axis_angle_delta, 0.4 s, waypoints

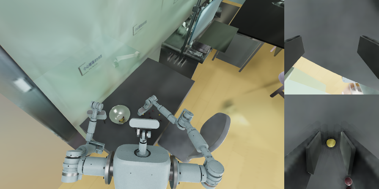R 607 13 23, 15 13 -98, 69 -73 1, 30. L 443 415 110, -4 0 -100, 1 -100 0, 88. Camera -125 16 1444, 56 1 -83, 6 -100 3

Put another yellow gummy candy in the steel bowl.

right position: -0.2 0.2 0.0; rotation: 0.49 0.82 0.28 0.4; gripper: 0.0
left position: 0.0 0.0 0.0; gripper: 8.7
